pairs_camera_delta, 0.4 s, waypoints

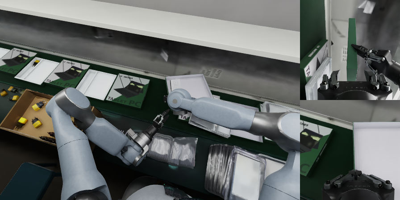R 118 -13 864, 0 -4 100, 100 -8 0, 2. L 103 76 802, 66 -61 43, -5 -61 -79, 60. Camera 932, 0 -52 -85

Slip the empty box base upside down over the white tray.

R: position x=-1 y=+0 z=+0 rotation rx=+0.0 ry=-0.1 rz=+0.0 grip=-2 | L: position x=+29 y=-24 z=+17 rotation rx=+0.4 ry=+0.3 rz=-0.1 grip=+1
